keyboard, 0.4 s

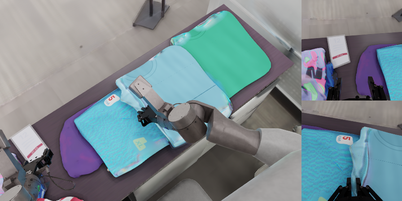R -29 855 364, -48 77 43, 67 0 74, 9. L -315 772 188, -23 76 60, 85 -14 50, 56. Camera 943, 0 90 43, 100 0 0

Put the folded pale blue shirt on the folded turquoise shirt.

R> a46 f1 s36 q1 x9
